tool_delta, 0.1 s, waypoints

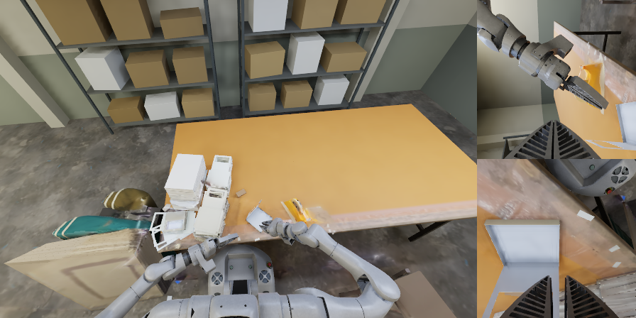R 109 1203 490, -47 77 43, -67 0 -74, 15. L -47 1054 375, 87 14 47, -14 99 -3, 0. Camera 1333, -2 77 64, 100 3 0

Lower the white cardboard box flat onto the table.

R510504478500502499501 L500500500500500500500
